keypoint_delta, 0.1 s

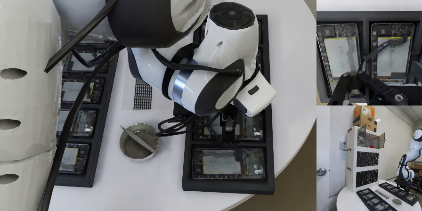R 55 839 481, 0 100 -1, 10 1 99, 82. Camera 864, -10 83 54, 99 12 0

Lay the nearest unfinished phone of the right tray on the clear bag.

R502506501501501506499499498
